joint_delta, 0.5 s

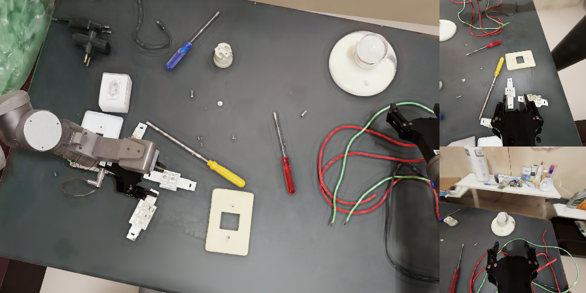R joints -9 26 7 -124 27 61 0, 465 -280 153, 79 13 -60, 15 -99 -1, 70. L joints -73 73 105 -108 -33 4 -49, 296 165 66, -10 -63 -77, -99 14 2, 47. Camera 149 21 986, 24 3 -97, 14 -99 0

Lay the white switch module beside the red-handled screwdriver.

L482478494471516591523499
